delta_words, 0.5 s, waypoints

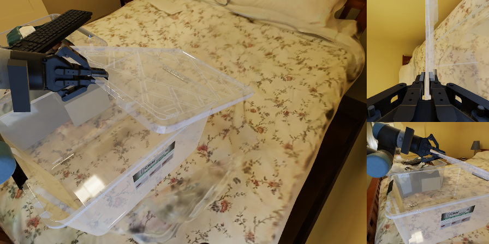R -195 329 393, 85 39 36, -29 91 -31, 7. Camera 718, 0 79 62, 100 0 0

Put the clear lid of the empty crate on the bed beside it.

R right 25 up 55 near 3 tipaway 5 tipright 5 close 7
